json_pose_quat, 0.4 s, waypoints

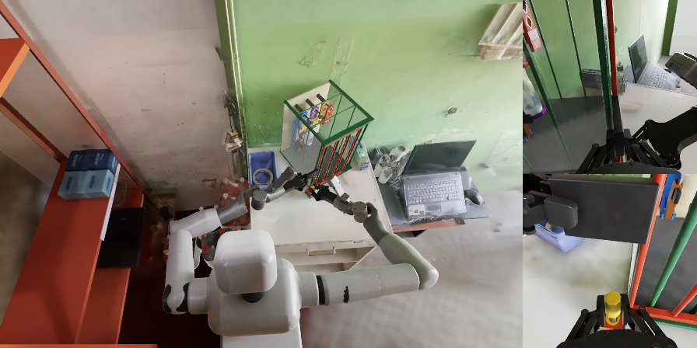R 490 -286 73, 69 61 -38, 67 -74 1, 18. L 492 -244 176, 48 -86 -16, -88 -48 0, 11. Camera -133 -25 1241, 52 -1 -85, -5 -100 -1
{"right": {"position": [0.490, -0.286, 0.073], "rotation": [0.195, -0.775, -0.300, -0.521], "gripper": 0.018}, "left": {"position": [0.492, -0.244, 0.176], "rotation": [0.329, 0.657, -0.388, 0.557], "gripper": 0.011}}

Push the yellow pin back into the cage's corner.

{"right": {"position": [0.488, -0.288, 0.059], "rotation": [0.192, -0.780, -0.298, -0.516], "gripper": 0.000}, "left": {"position": [0.492, -0.242, 0.173], "rotation": [0.330, 0.659, -0.389, 0.553], "gripper": 0.000}}
